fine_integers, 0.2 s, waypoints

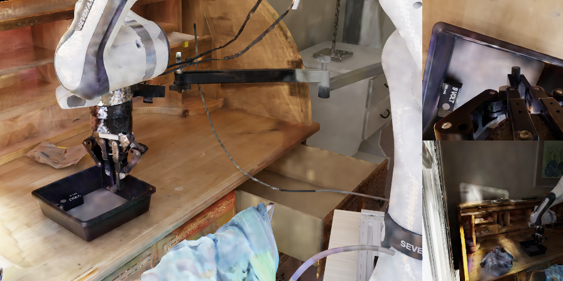R 528 -134 240, 0 -3 -100, -99 13 0, 9. Camera 108 661 715, 26 -88 -40, -96 -28 0
52829,-13430,23981,20586,-23419,378,941

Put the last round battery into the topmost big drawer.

50470,-13052,27198,19087,-22889,1284,47
